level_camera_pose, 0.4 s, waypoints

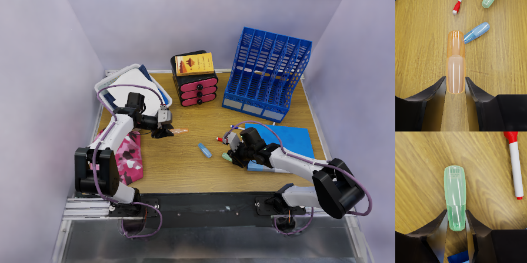R 169 932 370, -50 81 29, 51 1 86, 23. L -110 809 450, 87 48 9, 7 6 -100, 25. Camera 953, 0 87 48, 100 0 0
R542733342450581529551501586023 L473702363587548509507506400025

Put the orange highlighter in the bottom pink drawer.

R541734344447579530550501586038 L472706357588547503503501400000
